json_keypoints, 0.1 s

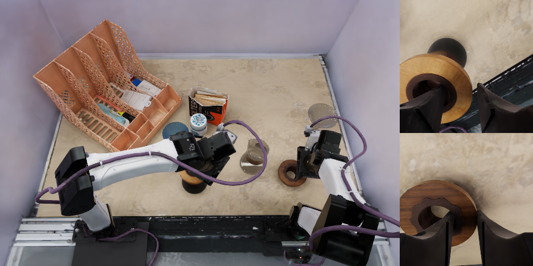R 193 -361 27, 40 -4 -92, -11 -99 0, 31. L 149 -13 139, 32 -23 -92, -60 -80 -1, 44. Camera -165 6 966, 48 0 -88, 0 -100 0
{"right": {"points": [145.1, -356.5, 136.6, 195.8, -335.7, 26.9, 190.4, -386.5, 26.6]}, "left": {"points": [110.6, 15.1, 249.8, 129.5, -38.4, 139.2, 168.0, 13.1, 139.6]}}

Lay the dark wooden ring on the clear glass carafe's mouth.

{"right": {"points": [145.1, -356.4, 136.8, 194.2, -351.2, 27.0, 192.1, -371.1, 26.9]}, "left": {"points": [111.1, 15.3, 253.0, 129.5, -37.7, 142.1, 168.2, 14.0, 142.7]}}
